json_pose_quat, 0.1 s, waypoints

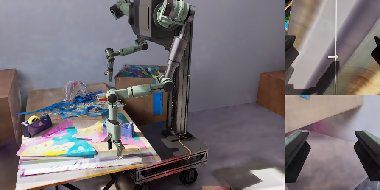R 138 -697 176, -16 -70 -70, -16 -68 71, 52. L 457 350 56, 0 0 -100, 28 -96 0, 75. Base. Camera 848 1575 869, -39 -85 -34, -91 42 0
{"right": {"position": [0.138, -0.697, 0.176], "rotation": [0.385, 0.916, -0.108, -0.043], "gripper": 0.052}, "left": {"position": [0.457, 0.350, 0.056], "rotation": [0.002, 0.990, 0.140, 0.000], "gripper": 0.075}, "base": [0.000, 0.000, 0.000]}

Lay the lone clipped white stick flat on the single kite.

{"right": {"position": [0.139, -0.697, 0.176], "rotation": [0.378, 0.919, -0.108, -0.040]}, "left": {"position": [0.455, 0.351, 0.055], "rotation": [0.002, 0.990, 0.140, 0.001], "gripper": 0.026}, "base": [0.000, 0.000, 0.001]}
